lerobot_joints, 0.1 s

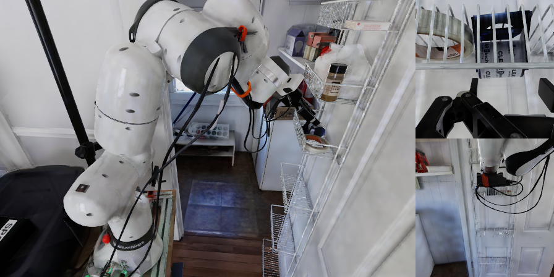R joints -16 21 56 -109 -84 127 104, 658 306 303, 75 -22 -62, 29 96 1, 74. Camera 185 -378 661, 6 84 -53, 100 -7 1
{"j1.pos": -16.0, "j2.pos": 21.4, "j3.pos": 55.7, "j4.pos": -109.4, "j5.pos": -83.7, "j6.pos": 126.8, "j7.pos": 104.1, "grip.pos": 83}

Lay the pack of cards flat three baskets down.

{"j1.pos": -19.9, "j2.pos": 8.1, "j3.pos": 60.7, "j4.pos": -115.2, "j5.pos": -71.8, "j6.pos": 129.5, "j7.pos": 101.1, "grip.pos": 82}
